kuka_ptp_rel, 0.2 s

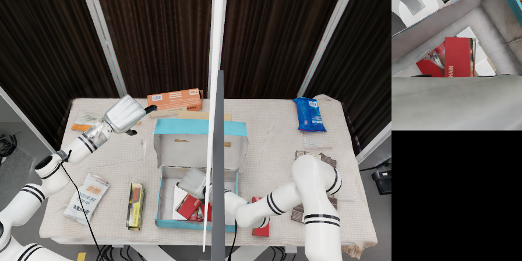R joints 84 -86 6 -109 -17 49 -67, 333 46 104, -21 13 -97, 57 82 -2, 72, tips -22 79 133, -34 138 145, -31 76 88, -43 78 70, -59 76 60. L joints -24 -69 -60 -81 -26 -32 144, 500 203 310, 27 -41 -87, 58 -65 49, 86, tips 2 73 139, 15 144 149, 19 75 87, 34 77 76, 49 78 63. Camera -33 17 1200, 49 2 -87, 3 -100 -1

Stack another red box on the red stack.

R: PTP_REL {A1 0.70, A2 -2.21, A3 -0.39, A4 1.60, A5 1.40, A6 1.32, A7 -0.59}
R: GRIP(78.3)
L: GRIP(89.9)
